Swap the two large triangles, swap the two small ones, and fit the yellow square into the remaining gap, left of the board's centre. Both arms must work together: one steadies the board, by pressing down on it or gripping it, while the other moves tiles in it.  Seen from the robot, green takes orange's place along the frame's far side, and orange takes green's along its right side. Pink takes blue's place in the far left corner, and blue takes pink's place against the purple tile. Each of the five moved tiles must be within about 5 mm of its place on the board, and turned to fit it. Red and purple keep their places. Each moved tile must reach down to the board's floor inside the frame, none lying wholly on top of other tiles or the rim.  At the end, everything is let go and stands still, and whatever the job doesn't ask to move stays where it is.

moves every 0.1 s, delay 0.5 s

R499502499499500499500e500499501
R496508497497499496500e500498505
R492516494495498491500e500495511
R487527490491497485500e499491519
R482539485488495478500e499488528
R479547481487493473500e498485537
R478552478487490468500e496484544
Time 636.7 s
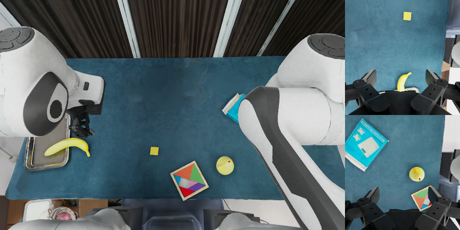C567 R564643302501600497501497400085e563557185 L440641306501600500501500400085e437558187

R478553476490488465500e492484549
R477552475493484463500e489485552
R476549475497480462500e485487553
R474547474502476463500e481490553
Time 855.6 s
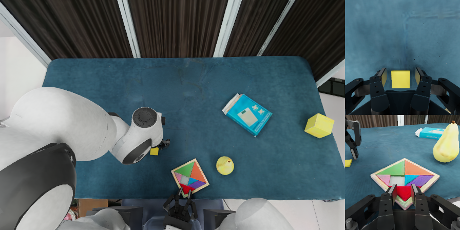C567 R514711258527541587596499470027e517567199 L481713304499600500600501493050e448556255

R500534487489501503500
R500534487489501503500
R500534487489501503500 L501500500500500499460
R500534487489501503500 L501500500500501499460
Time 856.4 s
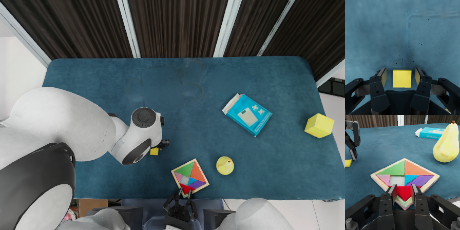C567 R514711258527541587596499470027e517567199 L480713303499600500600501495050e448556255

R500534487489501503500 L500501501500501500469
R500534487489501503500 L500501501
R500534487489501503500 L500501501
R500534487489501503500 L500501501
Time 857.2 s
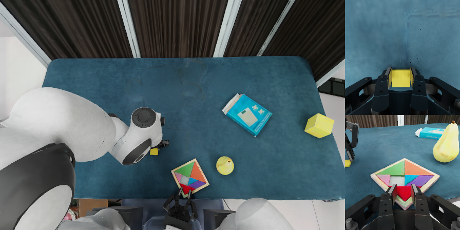C567 R514711258527541587596499470027e517567199 L481713303499600500600500493031e448556254

R500534487489501503500 L500501500500500500510
R500534487489501503500 L500502500500500500506
R500534487489501503500 L500503500
R500534487489501503500 L501503500
R500534487489501503500 L502503499
R500534487489501503500 L503503499
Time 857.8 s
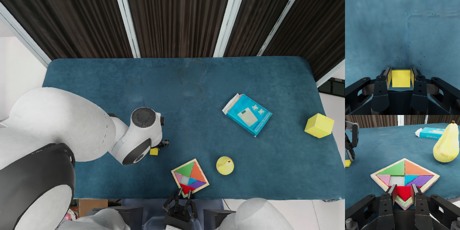C567 R514711258527541587596499470027e517567199 L480713303499600500600501494042e448556254

R500534487489501503500 L503503499
R500534487489501503500 L503503499
R500534487489501503500 L502503499
R500534487489501503500 L502503499
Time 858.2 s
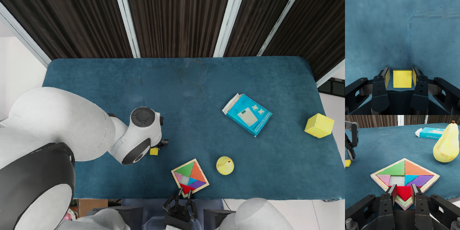C567 R514711258527541587596499470027e517567199 L480713303499600500600501494041e448556254

R500534487489501503500 L502503499
R500534487489501503500 L502503499
R500534487489501503500 L501502500
R500534487489501503500
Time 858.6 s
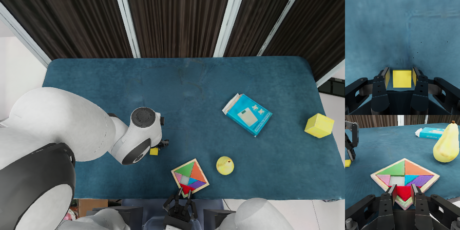C567 R514711258527541587596499470027e517567199 L480713303499600500600501493041e448556255

R500534487489501503500
R500534487489501503500
R500534487489501503500
R500534487489501503500
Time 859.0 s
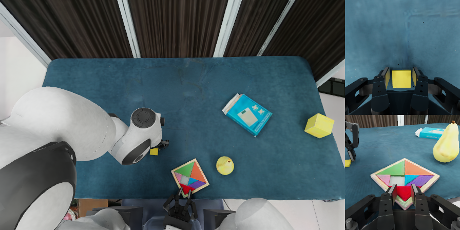C567 R514711258527541587596499470027e517567199 L480714303499600500600501493041e448556255

R500534487489501503500
R500534487489501503500
R500534487489501502500
R500534487489501503500
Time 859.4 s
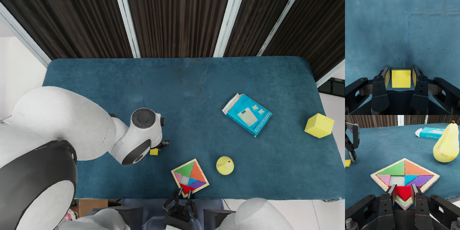C567 R514711258527541587596499470027e517567199 L480714303500600500600500494041e448556255

R500534487489501503500
R500534487489501503500
R500534487489501503500
R500534487489501503500
R500534487489501503500 L500500499500500500460
R500534487489501503500 L500500499500500500460
R500534487489501503500 L500500499500500500460
R500534487489501503500 L499500499500500500469
R500534487489501503500 L499500499500500500469
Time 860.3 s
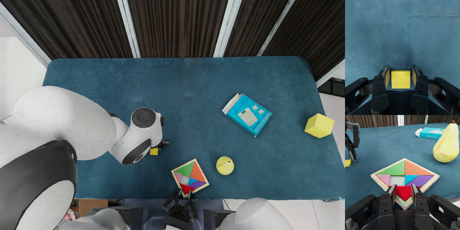C567 R514711258527541587596499470027e517567199 L481714303500600500600500494041e448556255

R500534487489501503500 L499500499500500500469
R500534487489501503500
R500534487489501503500
R500534487489501503500
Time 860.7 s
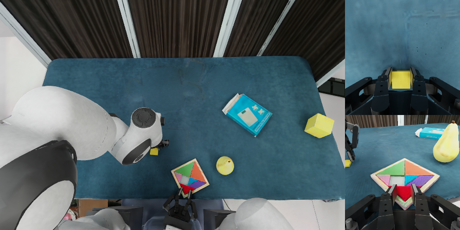C567 R514711258527541587596499470027e517567199 L481714303500600500600500494031e448556255

R500534487489501503500
R500534487489501503500
R500534487489501503500
R500534487489501503500 L500489499
R500534487489501503500 L500477499
R500534487489501503500 L499469499
R500534487489501503500 L497462499
R500534487489501503500 L500464495502502502490
R500534487489501503500 L503469489503504503490
R500534487489501503500 L514478477505506504490
R500534487489501503500 L522486468507507504490
R500534487489501503500 L524491467507506504490
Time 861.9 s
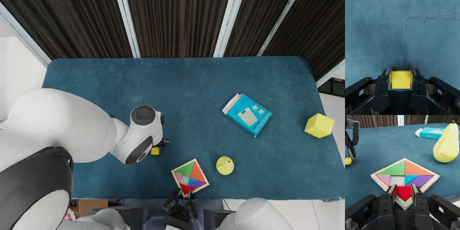C567 R514711258527541587596499470027e517567199 L482710304501600498600499495031e448555251

R500534487489501503500 L527492466508507504490
R500534487489501503500 L528492467510507503490
R500534487489501503500 L528492469510507503490
R500534487489501503500 L529492468511508503490
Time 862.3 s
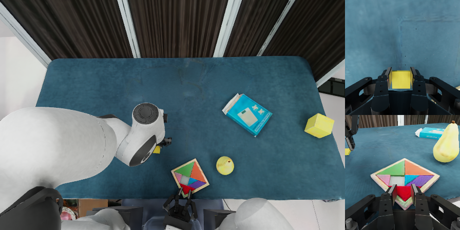C567 R514711258527541587596499470027e517567199 L485704301499600501600501491031e449552242

R500534487489501503500 L529492469511508503490
R500534487489501503500 L528492471511507502490
R500534487489501503500 L525494475511507502490
R500534487489501503500 L521495480510506502490
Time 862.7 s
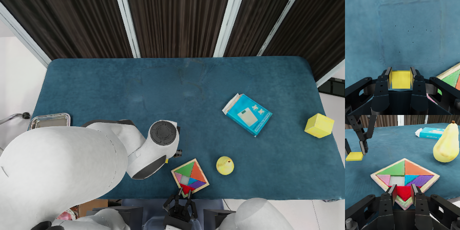C567 R514711258527541587596499470027e517567199 L495704291496600507599505484031e451551238

R500534487489501503500 L518496486509505502490
R500534487489501503500 L516497492508504502490
R500534487489501503500 L512497497506502502490
R500534487489501503500 L511500498505501502490
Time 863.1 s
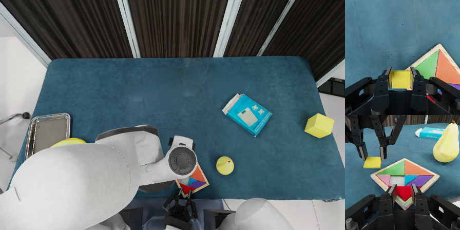C567 R514711258527541587596499470027e517567199 L506704280495599516597509477031e454551235

R500534487489501503500 L509503499503501502490
R500534487489501503500 L509506498502501502490
R500534487489501503500 L510508497
R500534487489501503500 L510508497
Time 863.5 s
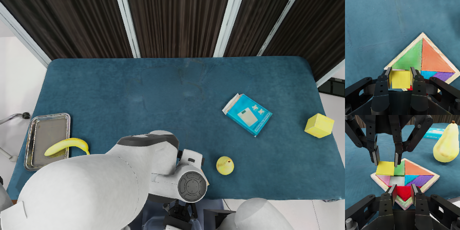C567 R514711258527541587596499470027e517567199 L511704274496597523595511472031e455551234

R500534487489501503500 L508509498
R500534487489501503500 L506509499
R500534487489501503500 L505507501
R500534487489501503500 L504505502
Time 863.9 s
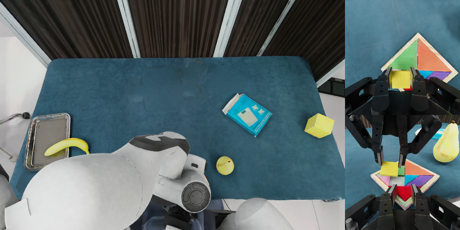C567 R514711258527541587596499470027e517567199 L512705274495596527595513471031e455552236

R500534487489501503500 L503503503
R500534487489501503500 L503501504
R500534487489501503500 L502501504
R500534487489501503500 L502500504
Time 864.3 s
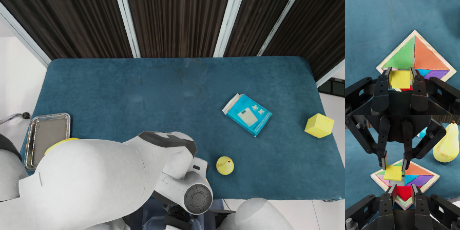C567 R514711258527541587596499470027e517567199 L513707272495596527595512471031e455553241

R500534487489501503500 L503501502
R500534487489501503500 L503501500
R500534487489501503500 L502501499
R500534487489501503500
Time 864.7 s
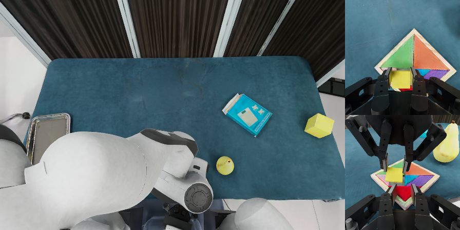C567 R514711258527541587596499470027e517567199 L513707272495596526595512471031e455553244

R500534487489501503500
R500534487489501503500
R500534487489501503500
R500534487489501503500
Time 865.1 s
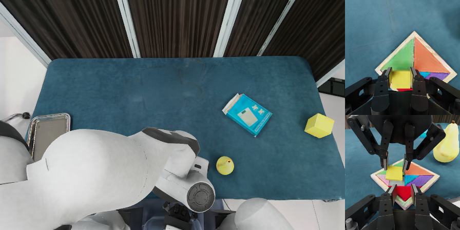C567 R514711258527541587596499470027e517567199 L514707273494596526595514471031e455554244

R500534487489501503500 L499502501501501500490
R500534487489501503500 L499504501501502501490
R500534487489501503500 L500505501
R500534487489501503500 L501506499
R500534487489501503500 L502506499
R500534487489501503500 L502505499
